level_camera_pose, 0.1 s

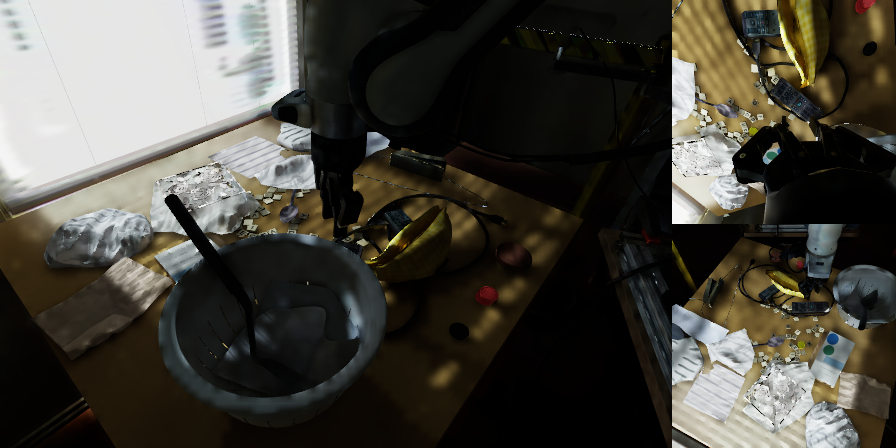R 5 405 499, -2 100 1, 38 2 -93, 46. Camera 534, 1 64 77, 100 -2 0
R501601375498600501538502407046

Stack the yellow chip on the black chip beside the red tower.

R491605378501600500541500409046
